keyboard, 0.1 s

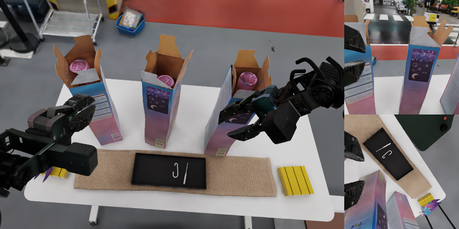R 170 541 278, -50 86 7, -65 -43 63, 35. L -178 504 316, 30 51 81, -5 85 -52, 15. Camera 937, 5 86 50, 100 -5 0

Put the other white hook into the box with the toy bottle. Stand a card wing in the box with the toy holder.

R> a8 f22 s1 i2 q2 l3 L> a19 f24 s12 i1 e5 j7
